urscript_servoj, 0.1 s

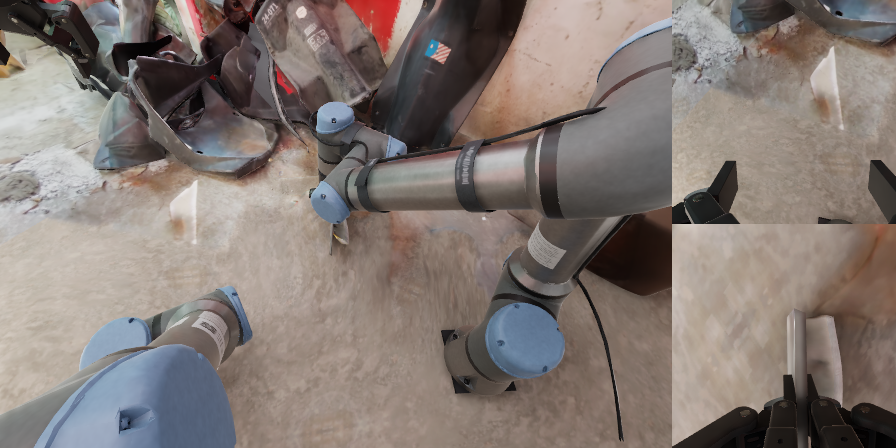R joints -36 -102 -116 -53 92 57, 388 -26 67, -4 0 -100, -7 -100 1, 7. L joints -67 -60 -90 -99 99 21, 324 388 513, 25 27 -93, 10 -96 -25, 87. Camera -110 6 749, 56 -5 -83, -4 -100 3
servoj([-0.6336, -1.7850, -2.0265, -0.9242, 1.6032, 1.0000]) # right
rq_move(235) # right
servoj([-1.1608, -1.0497, -1.5750, -1.7341, 1.7200, 0.3598]) # left
rq_move(2) # left

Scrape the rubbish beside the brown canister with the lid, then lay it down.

servoj([-0.6514, -1.7547, -2.0662, -0.9035, 1.6003, 0.9676]) # right
rq_move(255) # right
rq_move(0) # left
